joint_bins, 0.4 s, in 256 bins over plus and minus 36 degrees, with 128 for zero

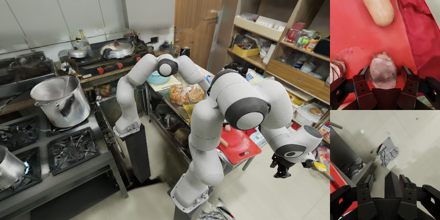R joints -35 -8 -3 -152 -1 145 -33, 328 -590 157, 0 0 -100, -77 -64 0, 48. L joints -33 43 -16 -99 16 139 26, 448 -158 32, -1 1 -100, -78 62 2, 58. Camera -389 -502 976, 49 55 -67, 74 -67 0

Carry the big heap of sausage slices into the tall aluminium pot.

128 128 128 128 128 128 128 143 128 128 128 128 128 128 128 174
